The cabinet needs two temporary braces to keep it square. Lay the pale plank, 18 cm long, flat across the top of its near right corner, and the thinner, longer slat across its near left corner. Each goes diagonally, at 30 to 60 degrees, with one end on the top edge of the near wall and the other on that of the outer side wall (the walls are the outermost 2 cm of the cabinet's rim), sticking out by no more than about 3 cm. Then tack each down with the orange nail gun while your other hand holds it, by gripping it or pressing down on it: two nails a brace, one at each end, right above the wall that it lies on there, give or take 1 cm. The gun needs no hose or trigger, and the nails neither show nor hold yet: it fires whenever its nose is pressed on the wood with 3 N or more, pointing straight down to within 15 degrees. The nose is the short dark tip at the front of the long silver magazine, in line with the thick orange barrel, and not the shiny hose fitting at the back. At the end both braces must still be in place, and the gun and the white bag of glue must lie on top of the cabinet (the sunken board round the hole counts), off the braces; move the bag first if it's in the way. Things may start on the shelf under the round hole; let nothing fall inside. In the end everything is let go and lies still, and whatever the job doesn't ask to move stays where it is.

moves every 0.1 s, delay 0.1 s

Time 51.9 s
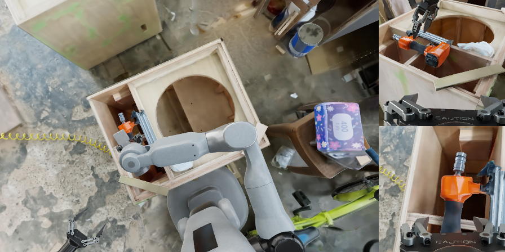C587 R426749247465590525582517554084e541674250 L403731168547560564580500441100e415620081

R498474480496500502518
R503469483489503497510
R508471484485504492500
R508475491487504492500
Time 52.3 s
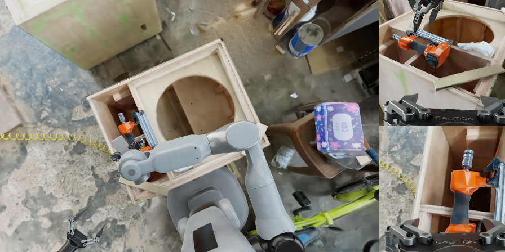C587 R429740237471595512584520550101e540672250 L403731168547560564580500441100e415620081

R506479495491503494500
R505487497494502496500
R501493494495501498500
R500496497
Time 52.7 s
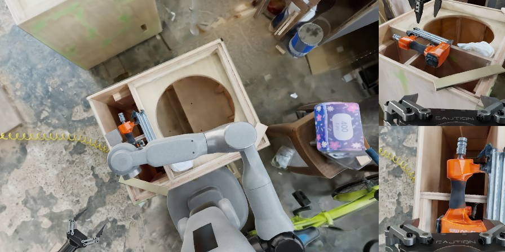C587 R432734236478598503587518545101e537674249 L403731168547560564580500441100e415620081

R498497498
hold
hold
hold
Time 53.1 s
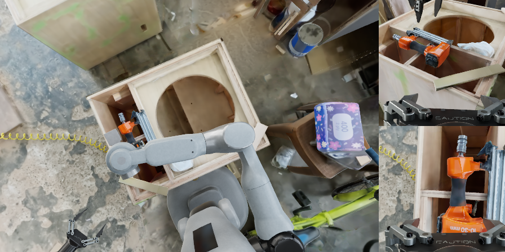C587 R432734235478598503587518545101e537676249 L403731168547560564580500441100e415620081

hold
hold
hold
hold
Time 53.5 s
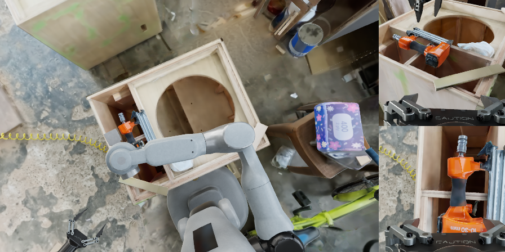C587 R431733235478598503587518545101e537676248 L403731168547560564580500441100e415620081

hold
hold
hold
hold
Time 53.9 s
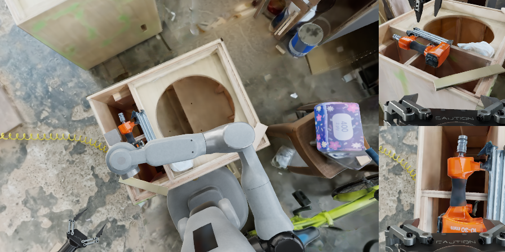C587 R431733235478598503587518545101e537676248 L403731168547560564580500441100e415620081

hold
hold
hold
hold
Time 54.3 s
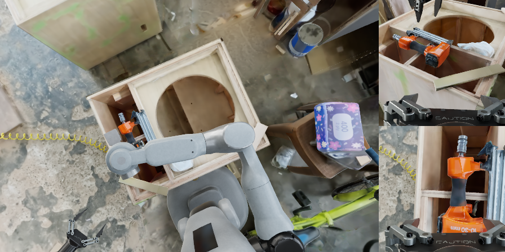C587 R431733235478598503587518545101e537676248 L403731168547560564580500441100e415620081

done
